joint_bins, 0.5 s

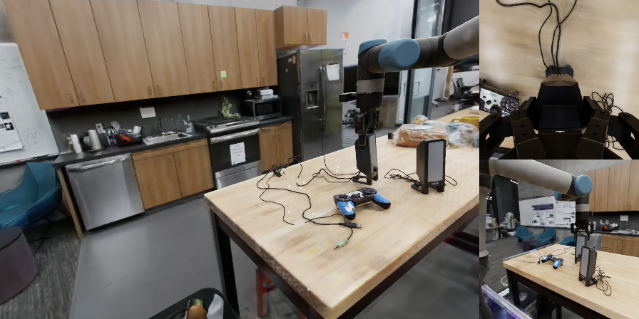R joints -201 -80 93 -102 -90 -42, 565 -75 171, 0 0 -100, 35 -94 -1, 58. Camera -13 577 383, 91 -30 -30, -35 -93 -10

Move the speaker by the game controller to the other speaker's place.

128 128 128 128 128 128 52
